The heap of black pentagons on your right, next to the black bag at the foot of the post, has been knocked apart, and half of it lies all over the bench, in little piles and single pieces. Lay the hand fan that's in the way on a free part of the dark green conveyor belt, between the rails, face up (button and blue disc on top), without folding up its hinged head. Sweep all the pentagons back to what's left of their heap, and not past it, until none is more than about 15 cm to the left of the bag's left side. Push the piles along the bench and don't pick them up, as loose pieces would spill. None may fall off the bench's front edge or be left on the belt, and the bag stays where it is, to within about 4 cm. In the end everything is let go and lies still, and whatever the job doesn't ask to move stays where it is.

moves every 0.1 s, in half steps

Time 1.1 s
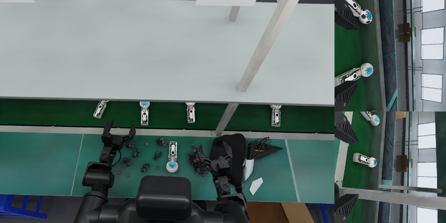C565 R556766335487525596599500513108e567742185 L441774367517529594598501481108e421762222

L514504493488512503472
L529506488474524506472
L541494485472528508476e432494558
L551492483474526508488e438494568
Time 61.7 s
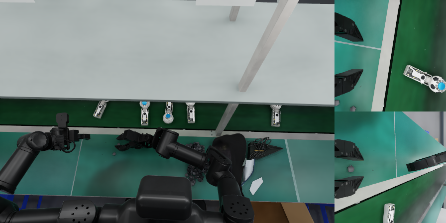C565 R428795339420559510512500599038e555743290 L382783341497597526599500512066e362694251

R480534505498506506500
R494516502
R500504502
hold
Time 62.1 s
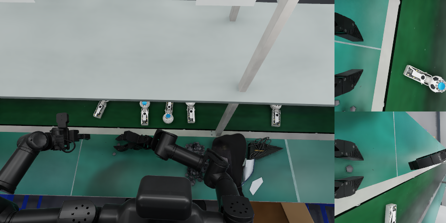C565 R427798340419558511513500599038e552745288 L382783341497597526599500512066e362694251

hold
R504514502500502498496
R506526500
R504528498
R502524498
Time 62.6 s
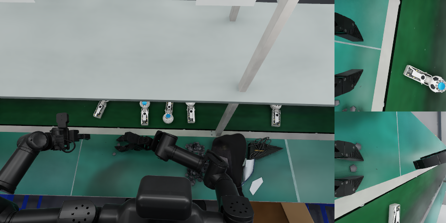C565 R427802340419558512514500599035e552746287 L382783341497597526599500512066e362694251

R500512500500500500475
R500506498498498500475e503490512
R514500497498500496481e515486517
R532496502499500490493
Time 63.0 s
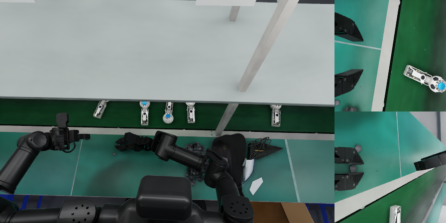C565 R428802339420559510514501599018e554744289 L382783341497597526599500512066e362694251

R560498498499500484493
R576498495499500480493
R606500493498500472490
R626500490498502468490
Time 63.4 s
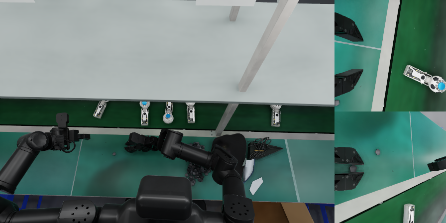C565 R445803336430571509514502599018e564741291 L382783341497597526599500512066e362694251

R638500489498502470490
R635500487498500474490
R637500487499502480490
R639500485499502486490
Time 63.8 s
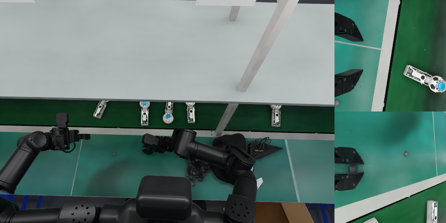C565 R471803333443582508515501599018e581735290 L382783341497597526599500512066e362694251

R641500483499502490490
R639500481499500492490
R637500479498500494490e600468441
R639502479498502494490e596464432
